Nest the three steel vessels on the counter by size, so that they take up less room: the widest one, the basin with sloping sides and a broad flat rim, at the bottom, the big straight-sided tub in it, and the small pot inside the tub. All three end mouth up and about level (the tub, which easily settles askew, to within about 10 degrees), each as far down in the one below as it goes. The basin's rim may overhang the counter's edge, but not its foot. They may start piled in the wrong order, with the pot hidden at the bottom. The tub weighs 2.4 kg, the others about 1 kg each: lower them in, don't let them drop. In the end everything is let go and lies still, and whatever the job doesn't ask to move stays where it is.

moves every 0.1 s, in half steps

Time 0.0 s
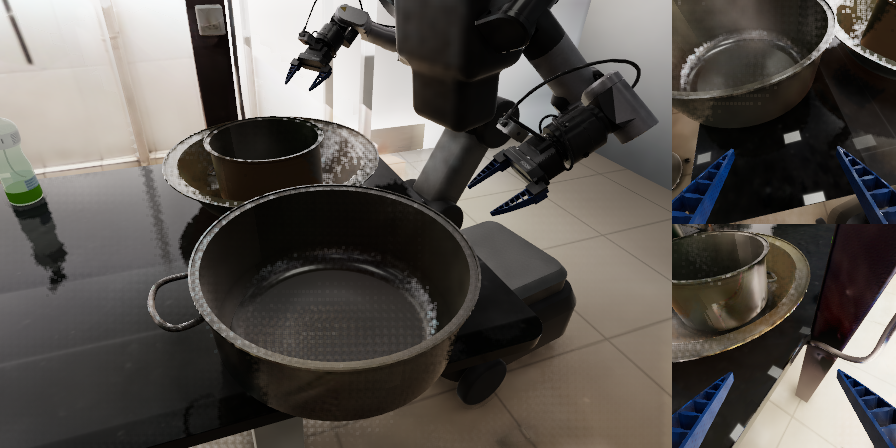C533 R470605618450559436421498561101e568577656 L572608437421560488484500599101e651582502

L478486519496510499500
L453472539492520497500
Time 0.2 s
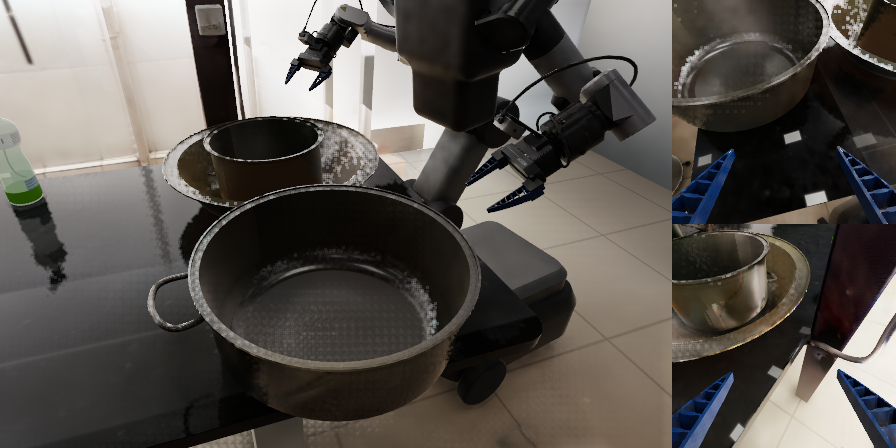C533 R470605618450559436421498561101e568577656 L569606439421560490489502599101e651581501

L431474555483538494500e518468457
L422482561477550492500e520458437
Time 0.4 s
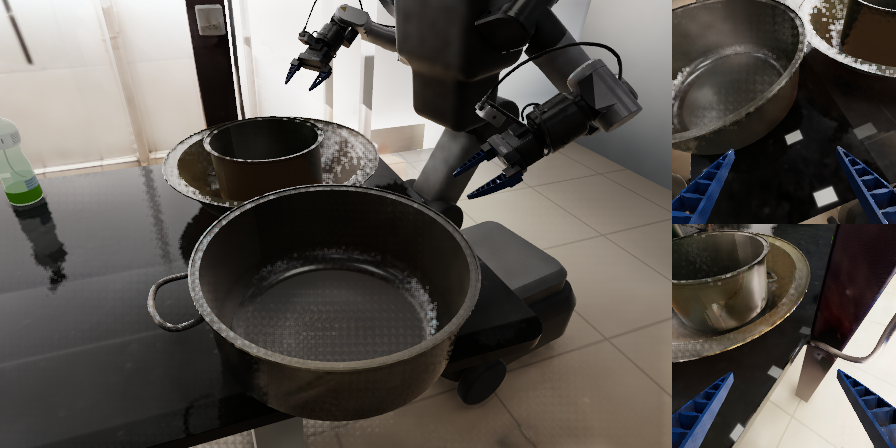C533 R470605618450559436421498561101e568577656 L562603445421561497503510599101e652579496

L423492567475556491500
L421494563474558493500
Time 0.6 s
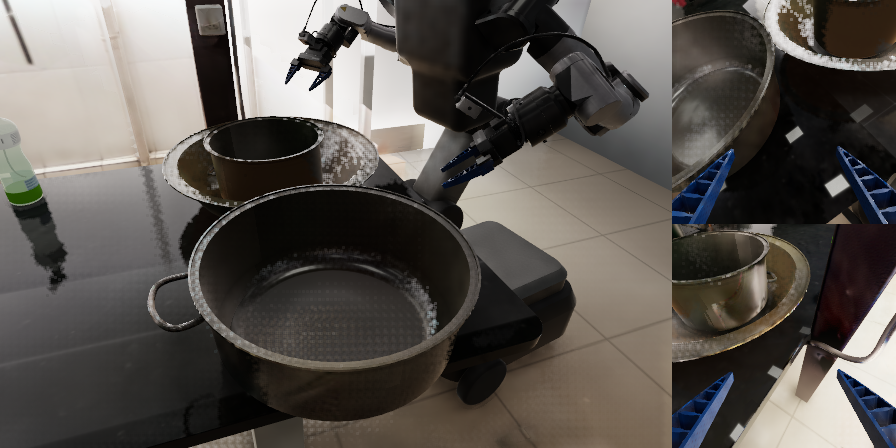C533 R470605618450559436421498561101e568577656 L554602451423564507524518596101e652575488

L416498563474560493494e475462395
L413498565475560491494e464448383
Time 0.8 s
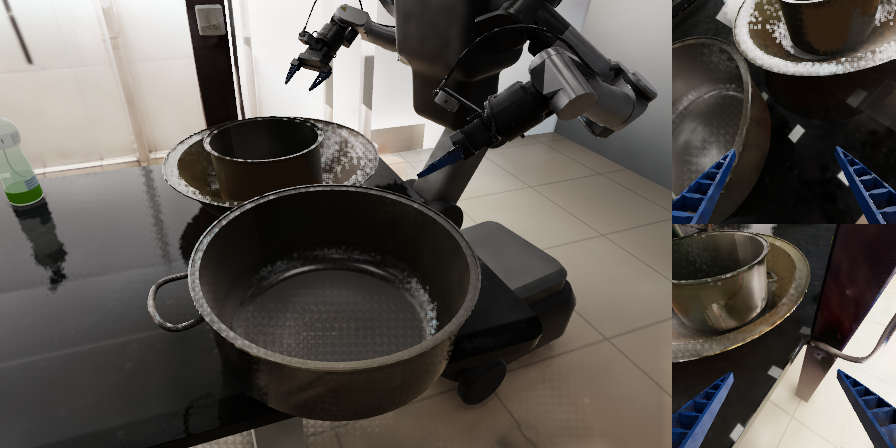C533 R470605618450559436421498561101e568577656 L545602457428567516543526586097e648572478

L413502572473560490487
L407500573472560491491
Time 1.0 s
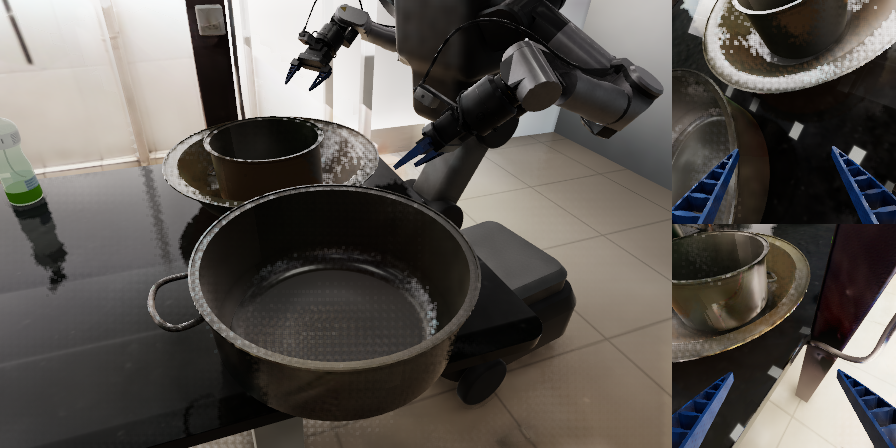C533 R470605618450559436421498561101e568577656 L539602463433570523557530576092e644569469

L402498574472560491486
L399496575472560491491e361444395
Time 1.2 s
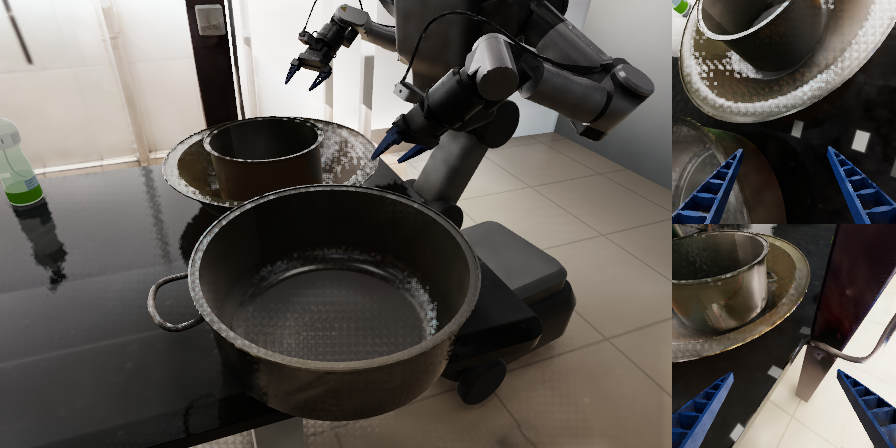C533 R470605618450559436421498561101e568577656 L526602472443576531576535555081e628564455

L399494575472560491486e342444416
L402494570471560493491
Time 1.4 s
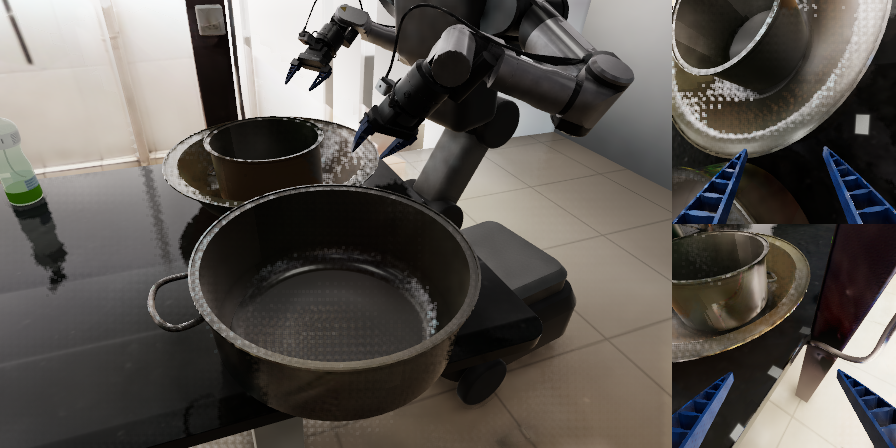C533 R470605618450559436421498561101e568577656 L517602480452581534587537534073e612560448

L404492567471560493487
L409490567474560493491e325470501
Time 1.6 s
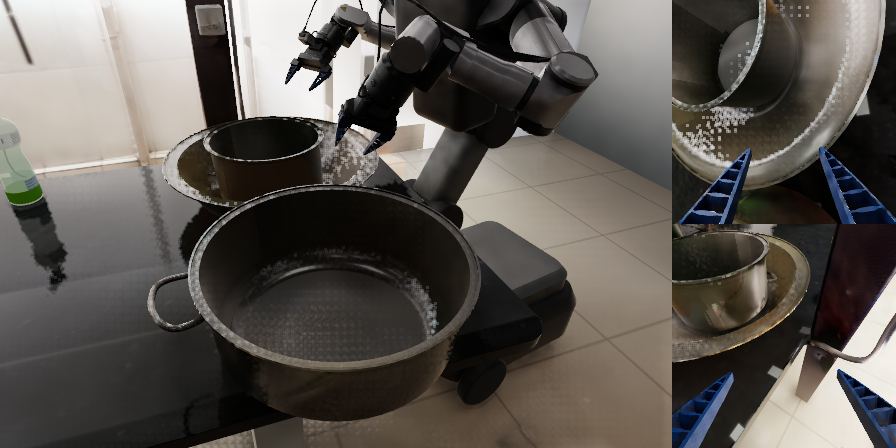C533 R470605618450559436421498561101e568577656 L510602484460585535592537516067e598559447

L414492563474558493488e338456519
L420496558472558491492
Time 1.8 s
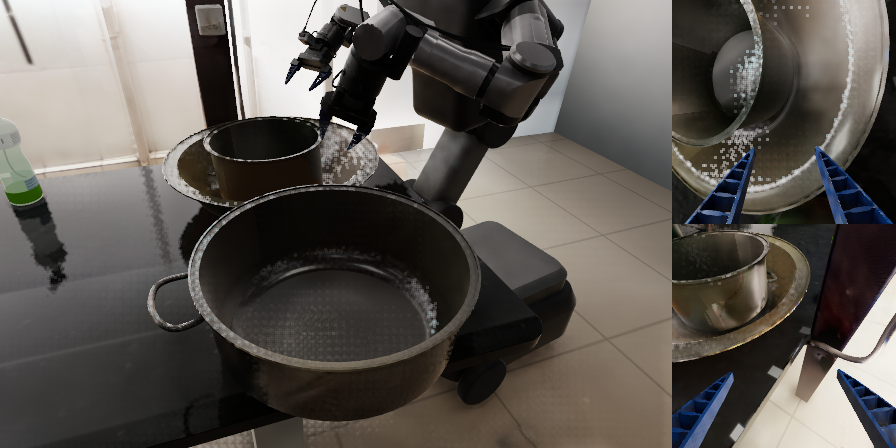C533 R470605618450559436421498561101e568577656 L499602492472590534593534487058e578554449

L429502554474554493500
L435504548477550495500
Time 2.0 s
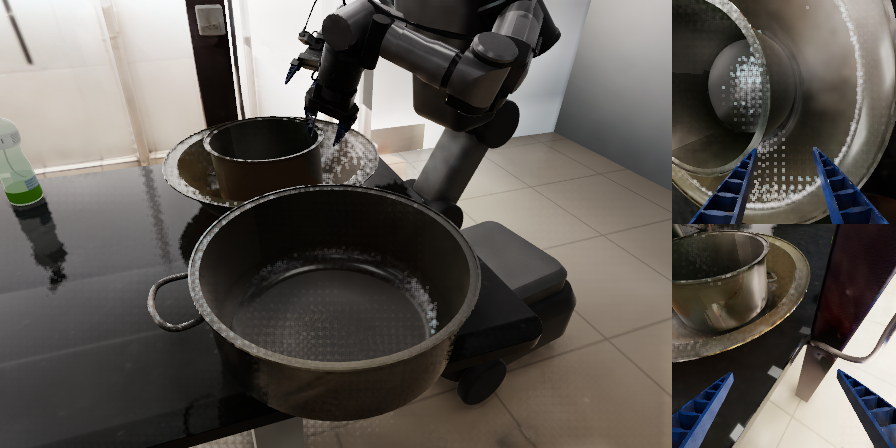C533 R470605618450559436421498561101e568577656 L492602497480593530589530467055e565551455

L452512538483538494500e418456545
L464518529486528496500e440462537
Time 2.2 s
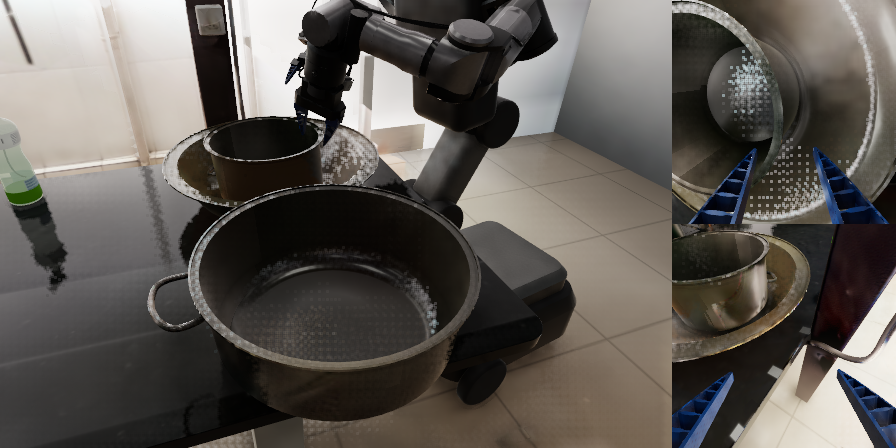C533 R470605618450559436421498561101e568577656 L489603500485595528586527456055e558548458

L482512512492514497500
L497504505
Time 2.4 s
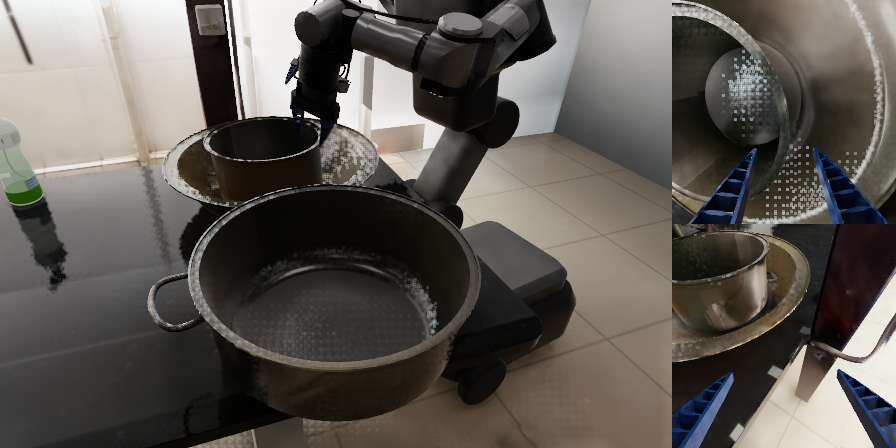C533 R470605618450559436421498561101e568577656 L486605502487596525583524450055e555546461

hold
hold
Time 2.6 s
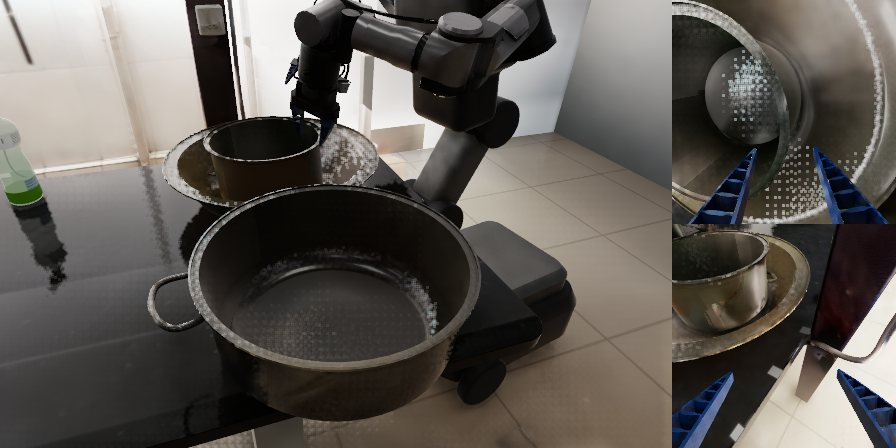C533 R470605618450559436421498561101e568577656 L486605502487596525583524450055e555546461

hold
L501528510500500500495
L502554518499500502495
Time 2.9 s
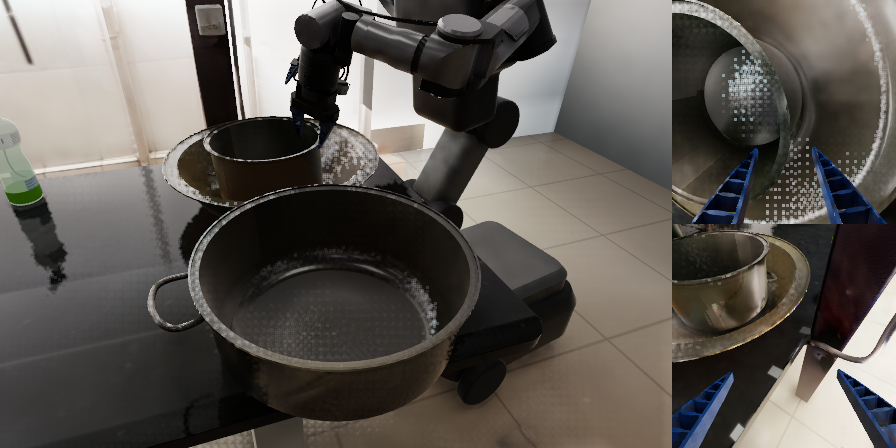C533 R470605618450559436421498561101e568577656 L486608503487596525583525450052e555547461

L502570523497500501493
L500572522498500499495e495510508
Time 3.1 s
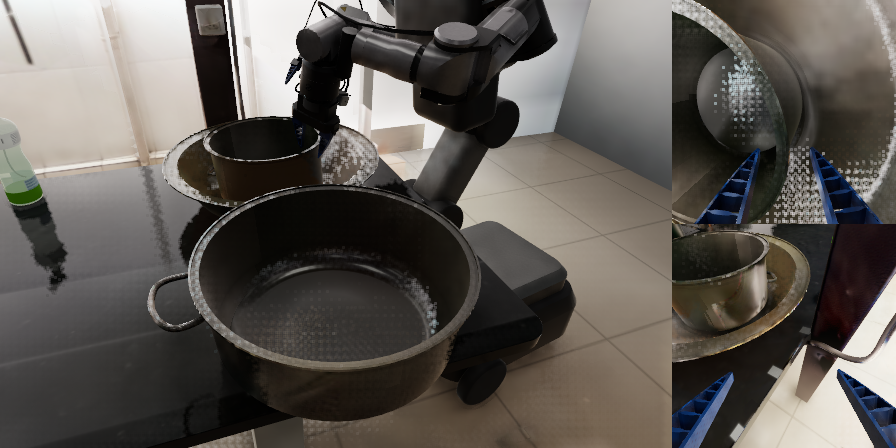C533 R470605618450559436421498561101e568577656 L486615505486596525583525450048e555550462

L496570521500500500493e491504511
L494568513498500499495
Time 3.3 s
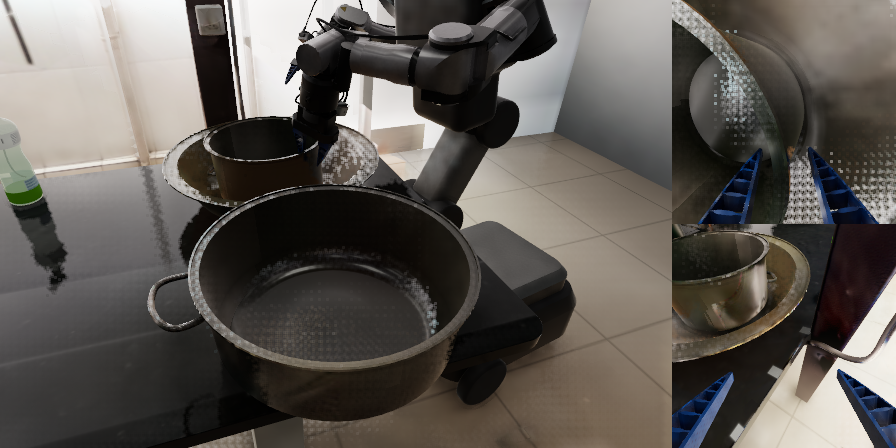C533 R470605618450559436421498561101e568577656 L485622507486596524583525450044e554550463

L492554512498500499493
L495544511500500500495
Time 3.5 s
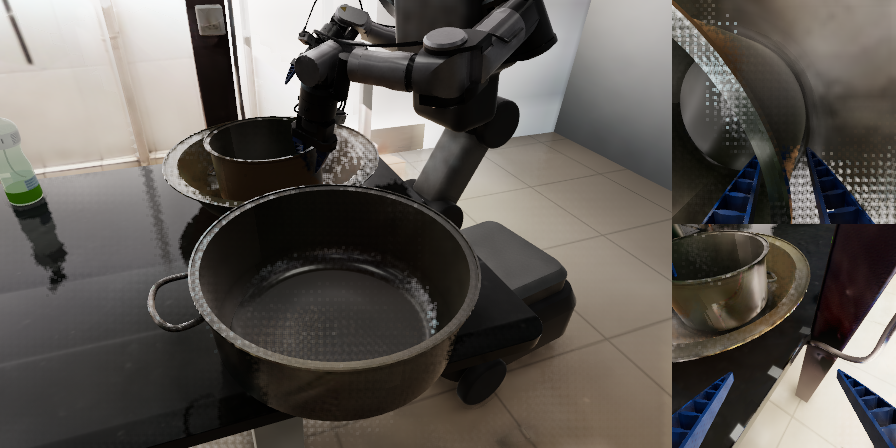C533 R470605618450559436421498561101e568577656 L485627508486596524583524450040e553553465

L497524505500500500460
L502510501500500500461e497494501
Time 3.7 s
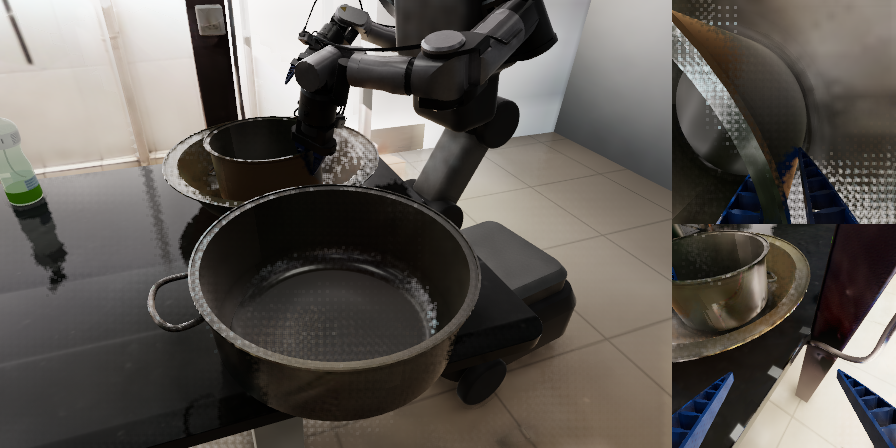C533 R470605618450559436421498561101e568577656 L485629509487596524583524450022e553553465

L500500500500500500475e499490497
L496498502502500501480
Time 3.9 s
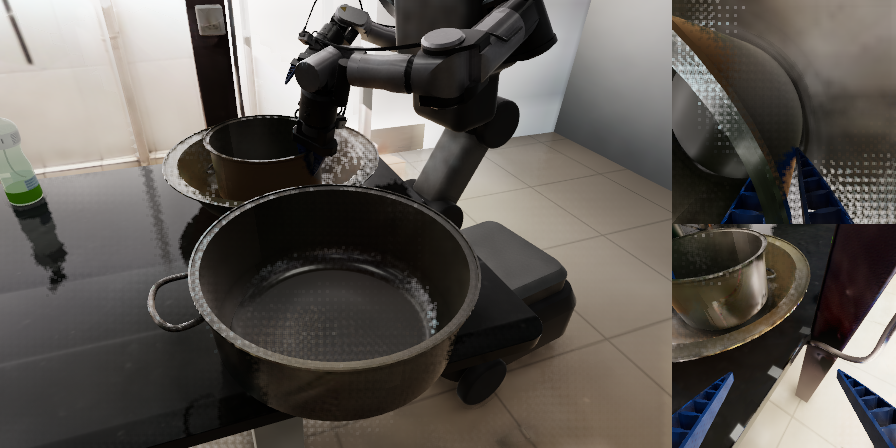C533 R470605618450559436421498561101e568577656 L485629508487596524583523450020e552553465

L494498501502500501481
L494498501501500503481
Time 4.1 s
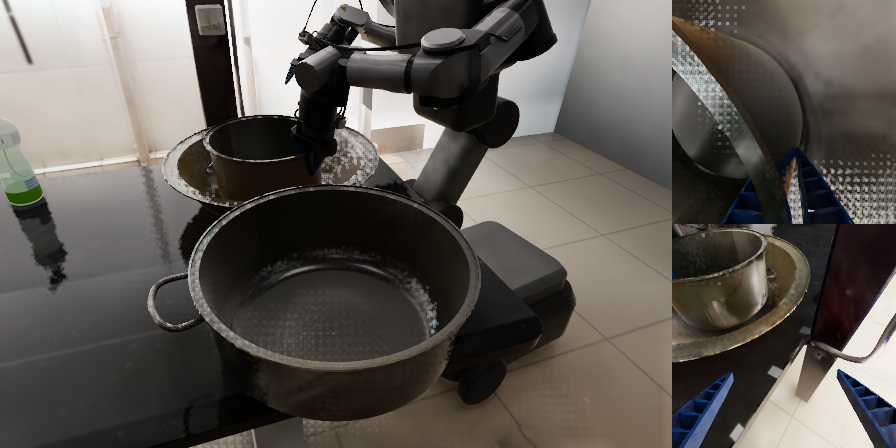C533 R470605618450559436421498561101e568577656 L485629508487596524583523450020e552553465

L496486502
L496474502
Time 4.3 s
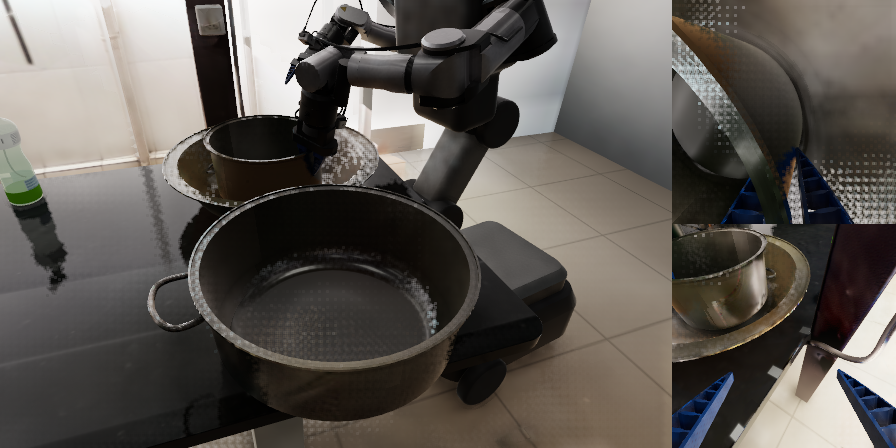C533 R470605618450559436421498561101e568577656 L486629508488596524583523450020e553552465

L494456501
L490440505
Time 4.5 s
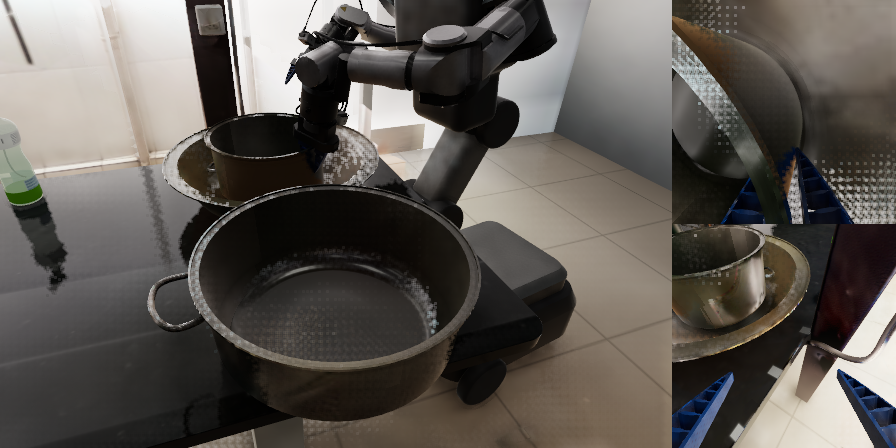C533 R470605618450559436421498561101e568577656 L487627508488597523583522450020e553551464

L487446506e494458494
L488460504e493460496
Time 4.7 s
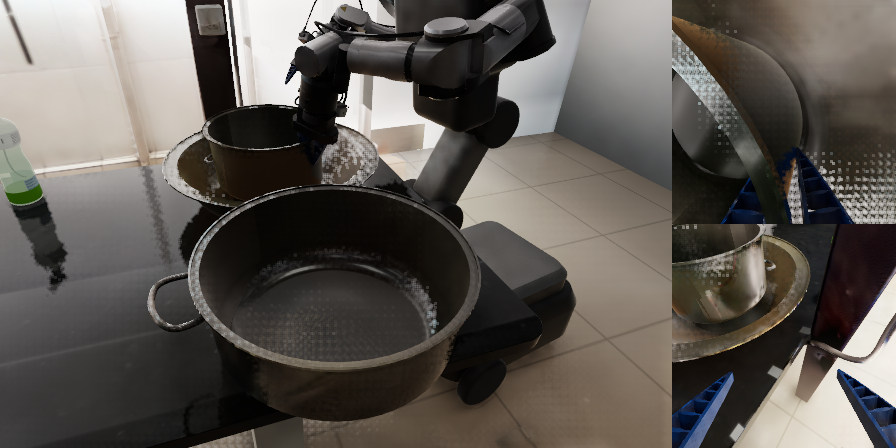C533 R470605618450559436421498561101e568577656 L486621509488596524583523450020e552547464

L493478500
L493488500
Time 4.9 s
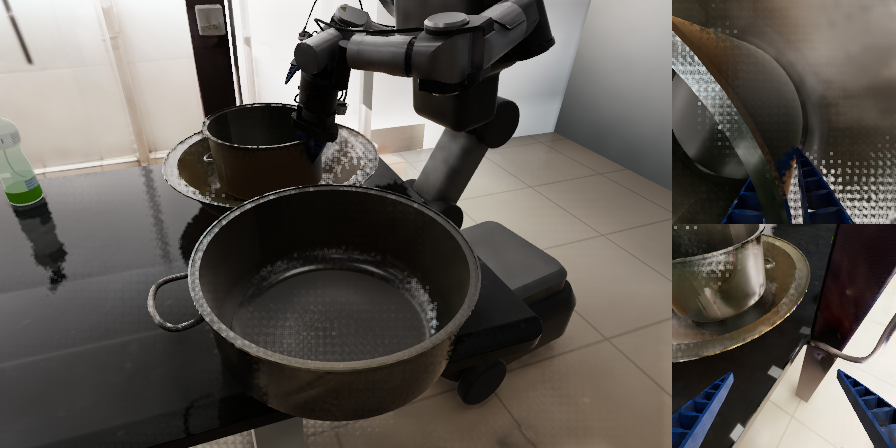C533 R470605618450559436421498561101e568577656 L486620508488596524583523450020e552545463

L492490505
L492490505
L492490505
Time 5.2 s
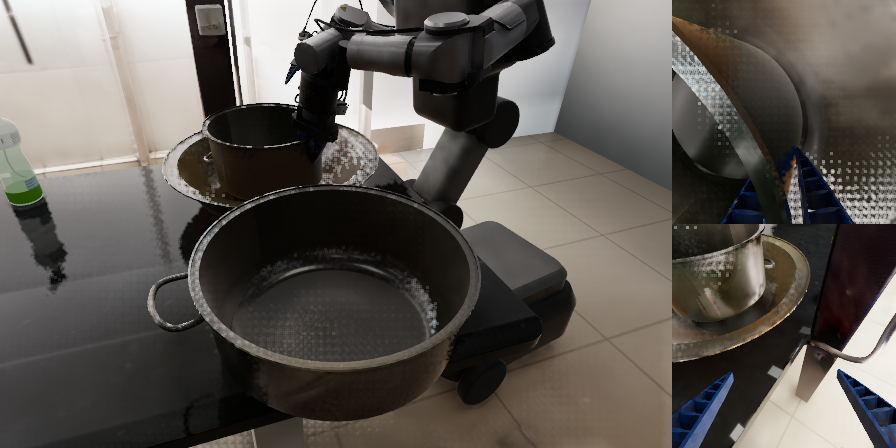C533 R470605618450559436421498561101e568577656 L486620508488596524583523450020e552545463

L492490505
L493492503
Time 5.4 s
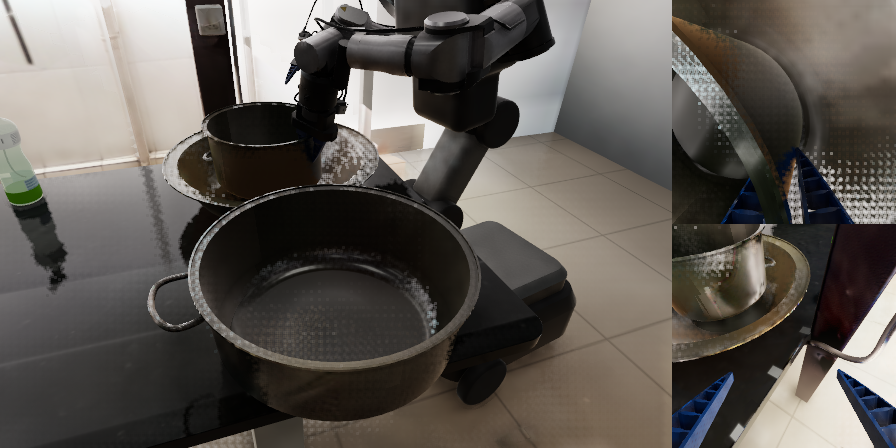C533 R470605618450559436421498561101e568577656 L485620509487596524583524450020e552545463

L494494501
L497496501
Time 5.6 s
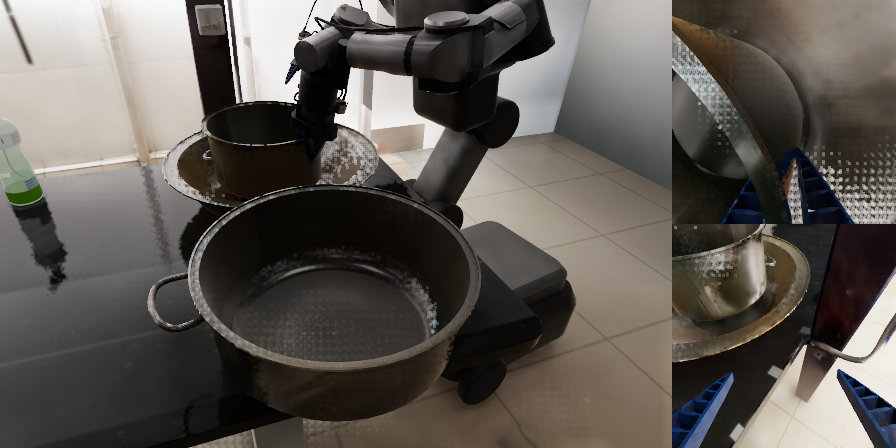C533 R470605618450559436421498561101e568577656 L485619509487596524583524450020e552545463

hold
hold
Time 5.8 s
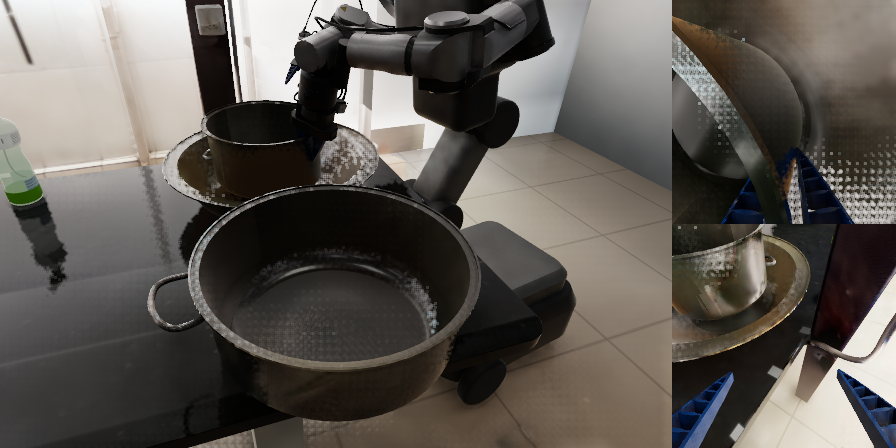C533 R470605618450559436421498561101e568577656 L485619509487596524583524450020e552545463

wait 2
L501474498
L502446497499500497490
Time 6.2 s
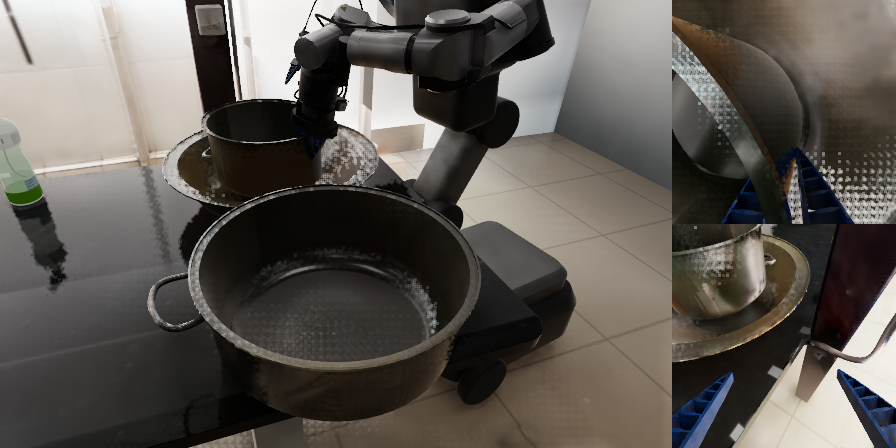C533 R470605618450559436421498561101e568577656 L485618509487596524583524450020e552544463

L505412489498498496490
L508394481497496498490
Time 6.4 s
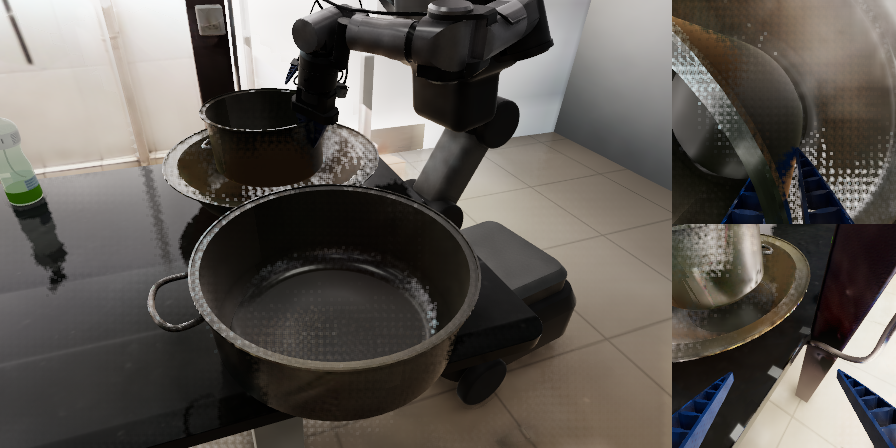C533 R470605618450559436421498561101e568577656 L486607507489597523584522450020e552538462

L516386460497492498490e519416481
L524386449497488498490e530414476
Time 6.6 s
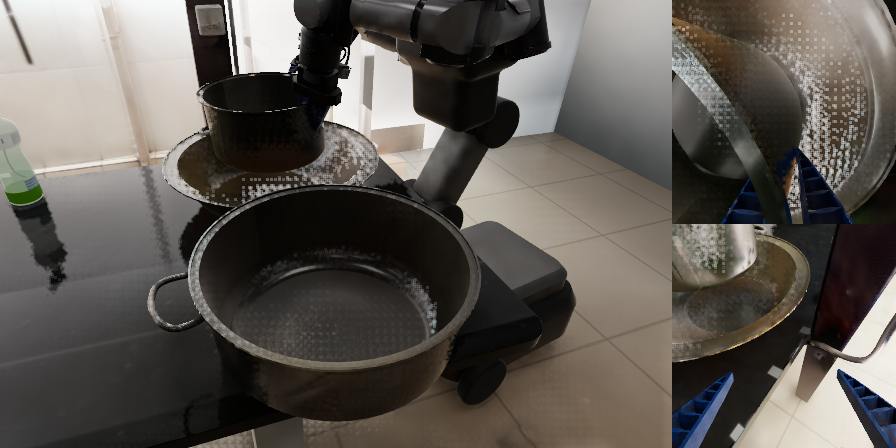C533 R470605618450559436421498561101e568577656 L488595504489597523585521452020e554530460

L537402421495484497490
L545418408497480498490
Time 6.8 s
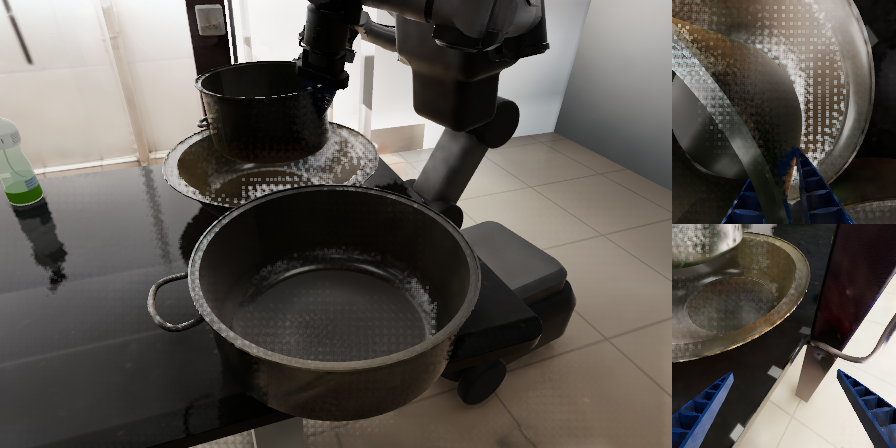C533 R470605618450559436421498561101e568577656 L492586496489597521588520457020e559524457

L554438394497476498490
L557454387498476499490e583458461
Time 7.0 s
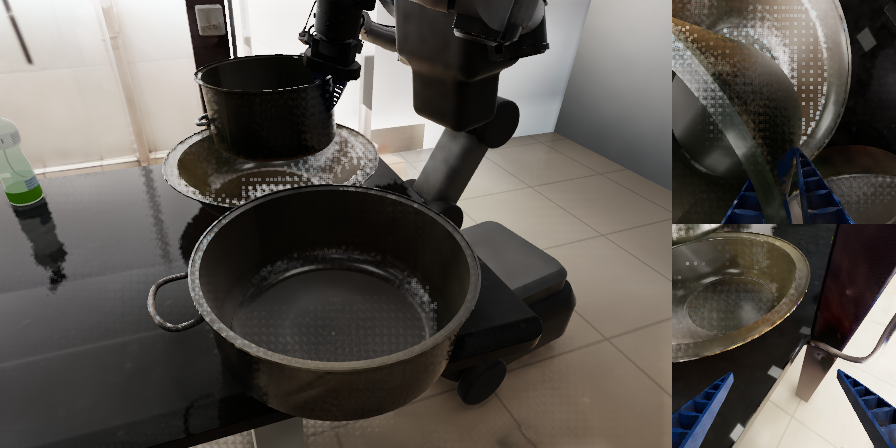C533 R470605618450559436421498561101e568577656 L498579486487597520591519464020e567520453

L561476380499474497490e589466462
L560488374499472497490
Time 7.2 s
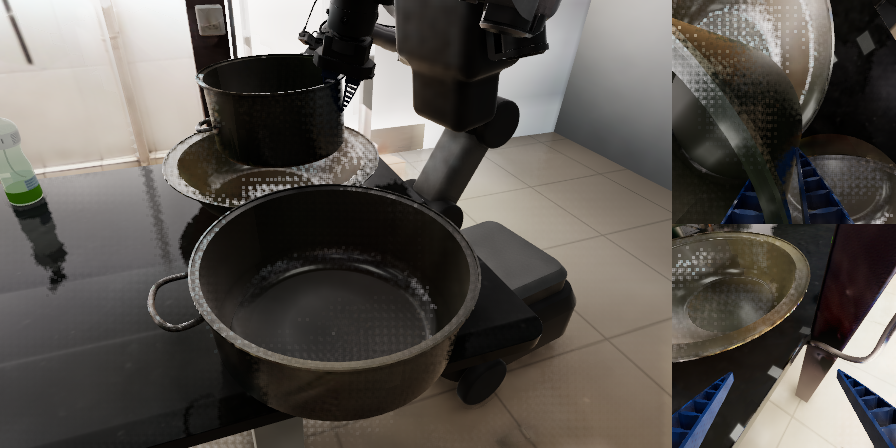C533 R470605618450559436421498561101e568577656 L503577474486597518594519472020e576517449

L561498373499470497490
L564504372499470497490
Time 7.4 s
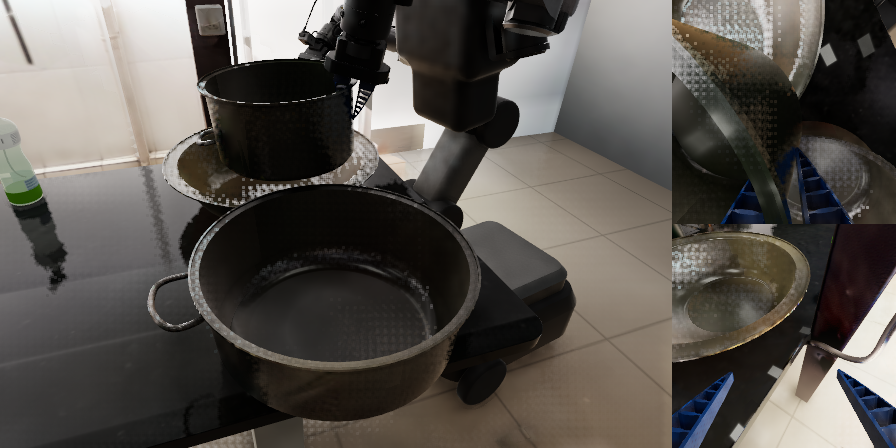C533 R470605618450559436421498561101e568577656 L509576461484597517596519481020e584516446

L562506371499470497490
L561506373501470498490
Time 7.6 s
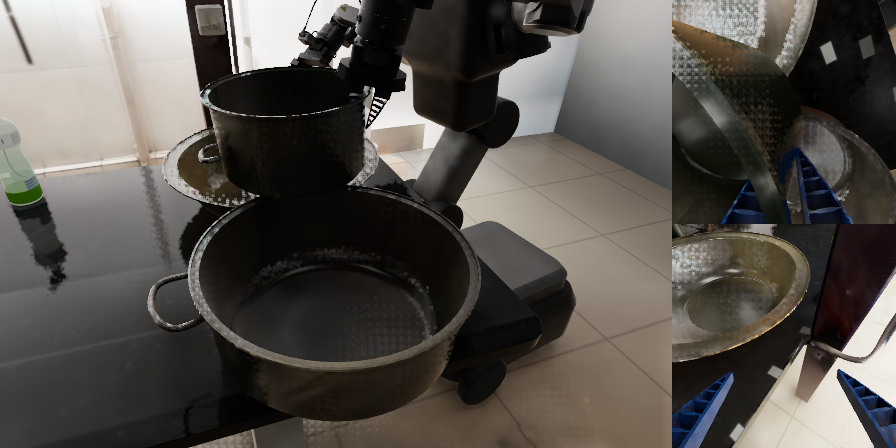C533 R470605618450559436421498561101e568577656 L515576449482597515598519491020e590516445

L561506373501470498490
L559504372501470498490
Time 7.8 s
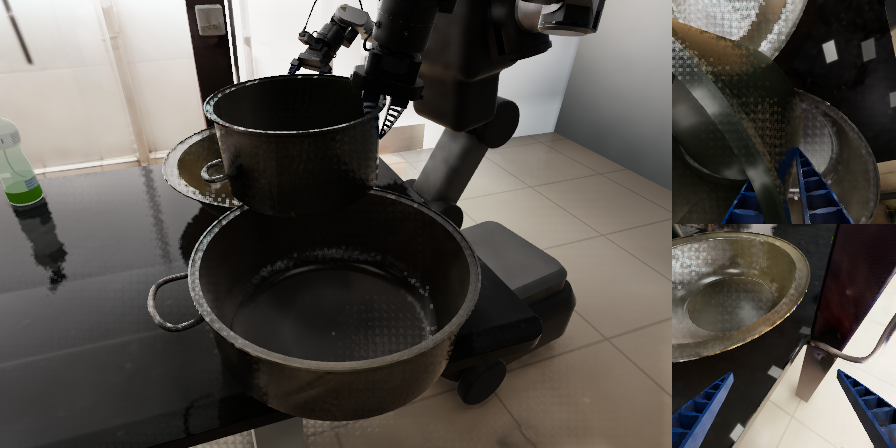C533 R470605618450559436421498561101e568577656 L519576439481597513598519498020e594516445

L557516375501470498490
L555528378501470498490
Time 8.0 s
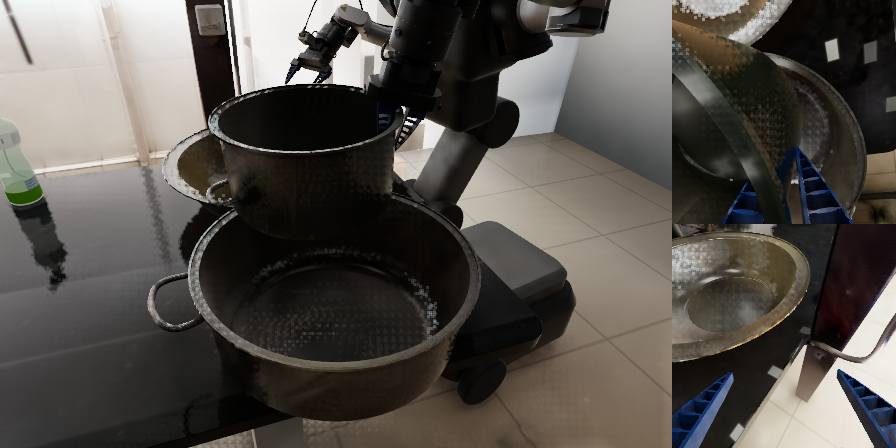C533 R470605618450559436421498561101e568577656 L525578423479597511598520510020e597517444

L547556395501474496490
L538578408499478497490
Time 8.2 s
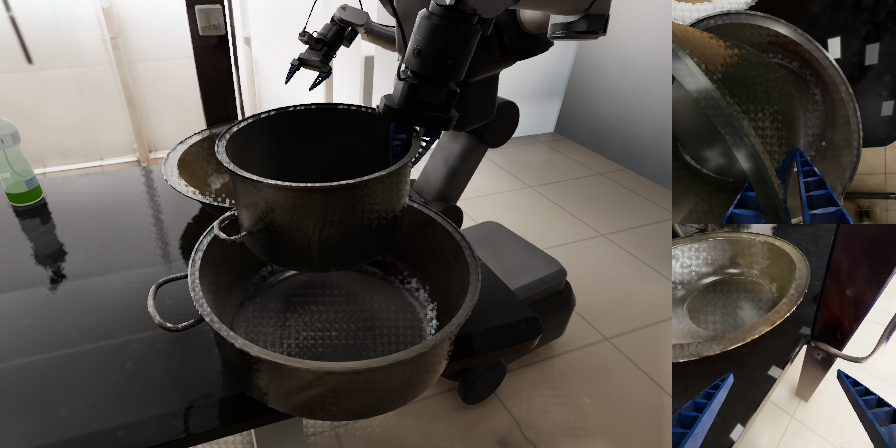C533 R470605618450559436421498561101e568577656 L528581415479597509597520516019e597518444

L526600441502486497490
L521610461502490497490e489532495
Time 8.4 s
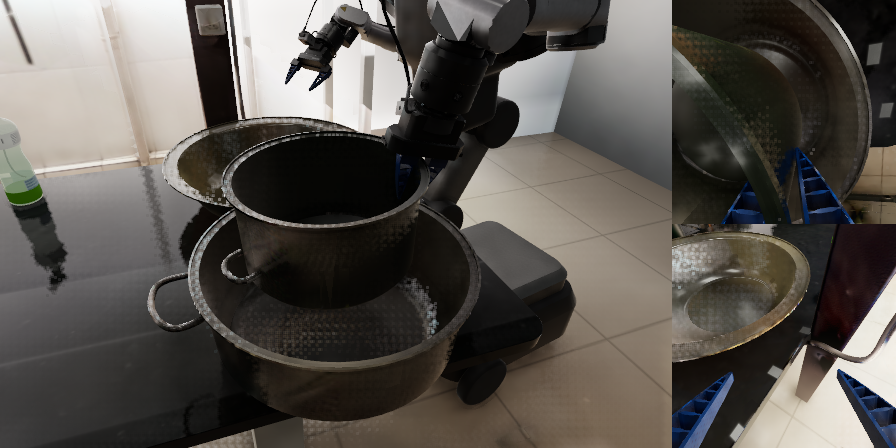C533 R470605618450559436421498561101e568577656 L531593407478597508596520521019e596523443

L511614483504496498490e488536497
L510612492
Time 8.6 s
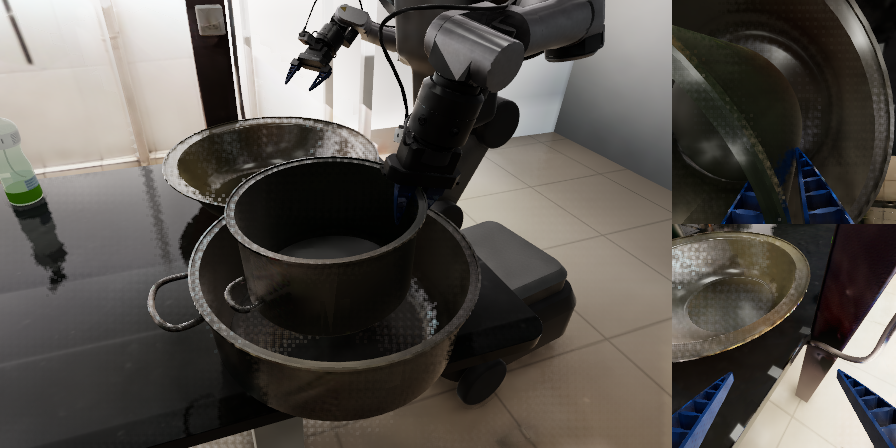C533 R470605618450559436421498561101e568577656 L530604405478597508596520522019e594526443

L508610498
L507608500
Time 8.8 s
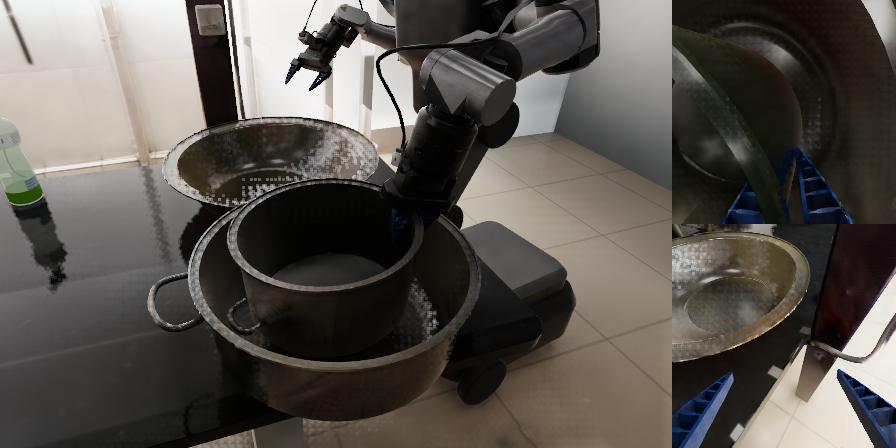C533 R470605618450559436421498561101e568577656 L530612405478597509596520522019e593530442

L510586499
L510568499
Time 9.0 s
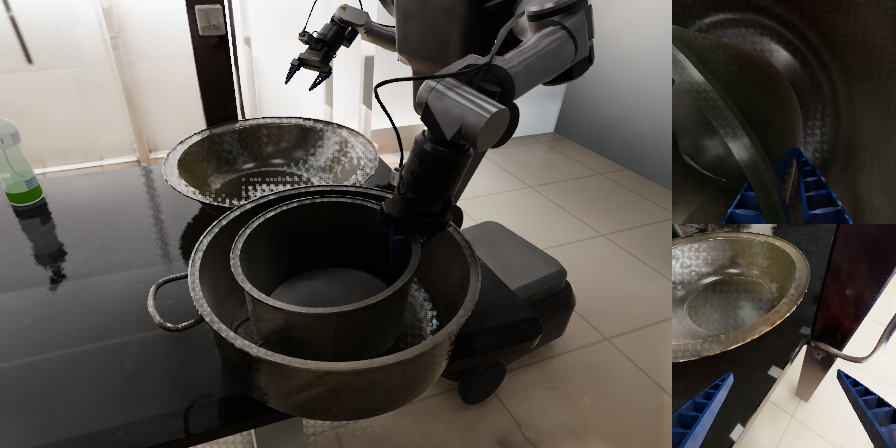C533 R470605618450559436421498561101e568577656 L530621406479597509596519522019e591534442

L508548498
L507538500
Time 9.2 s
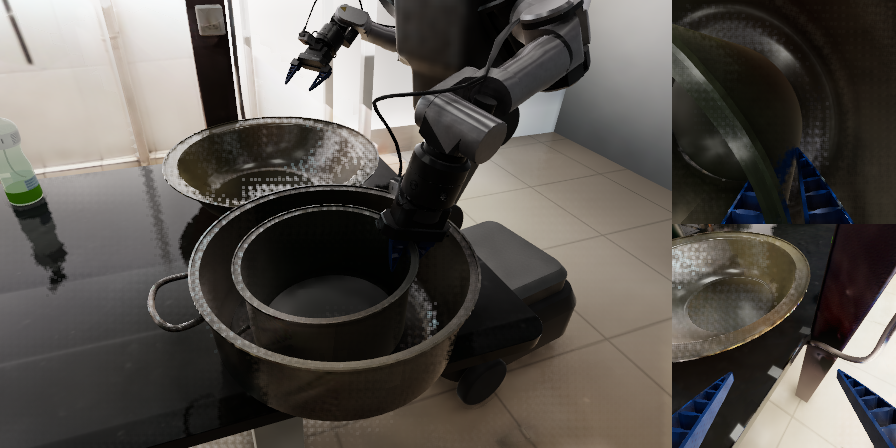C533 R470605618450559436421498561101e568577656 L530626406478597509596519522019e590537443

L508520498499498497519
L508508498499498497519
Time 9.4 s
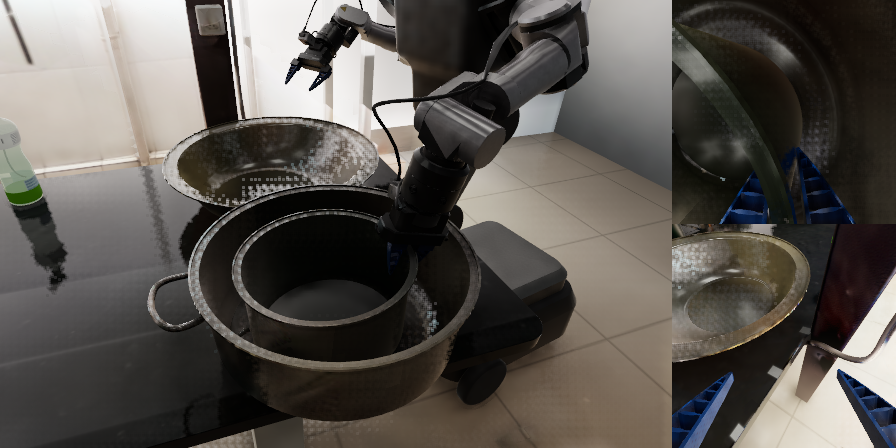C533 R470605618450559436421498561101e568577656 L529628405477597508595520523028e590538443

L510504499501498498516
L518512505503498495500
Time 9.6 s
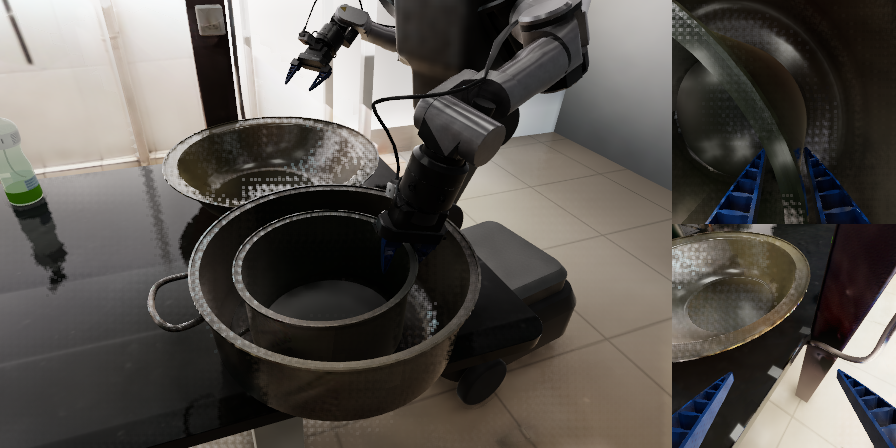C533 R470605618450559436421498561101e568577656 L529627405476597508595521523037e590538443

L520514506502500494500
L520514506502500494500
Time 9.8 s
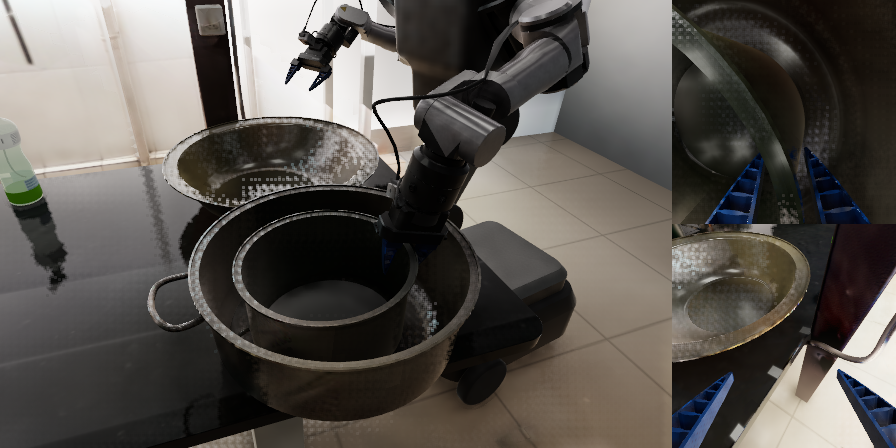C533 R470605618450559436421498561101e568577656 L530628405477597508595520523037e590538443

L515510503
L510504499
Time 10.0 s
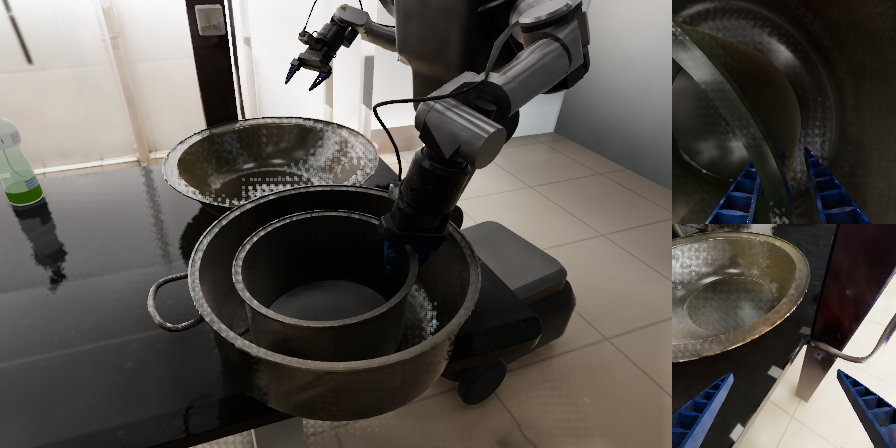C533 R470605618450559436421498561101e568577656 L531628405478597508595519523037e590538443

L504504501
L503502502
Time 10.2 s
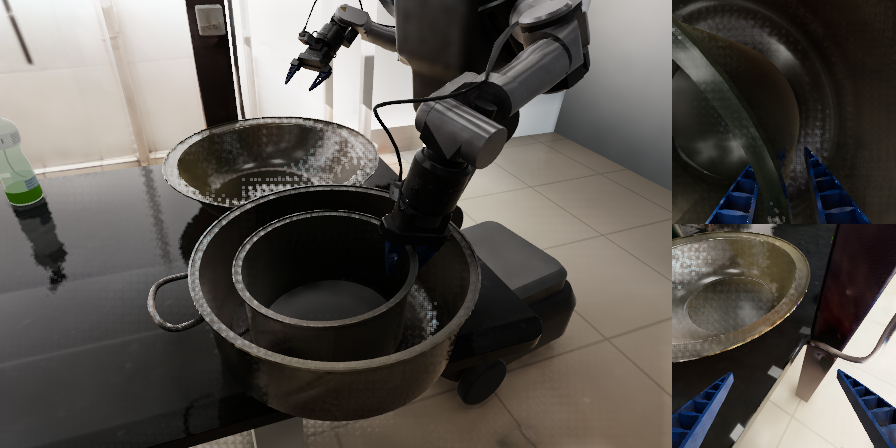C533 R470605618450559436421498561101e568577656 L531628405479597508595519523037e590538443

hold
hold
